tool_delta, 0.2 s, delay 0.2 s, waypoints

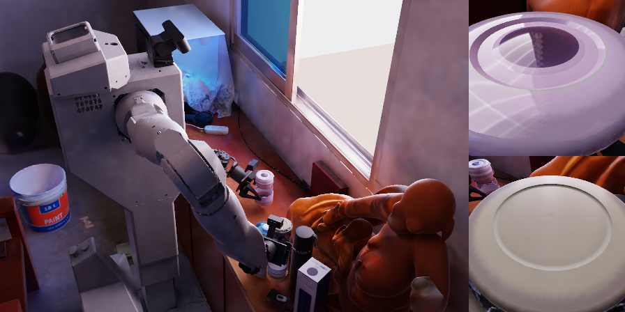R 137 1103 1125, 43 49 76, 87 0 -49, 68. L 112 1209 1514, 79 37 -48, -52 0 -85, 73. Camera 1293, 0 56 83, 100 0 0

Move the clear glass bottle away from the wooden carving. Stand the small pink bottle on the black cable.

R490477479499501500493 L497477490500501501492
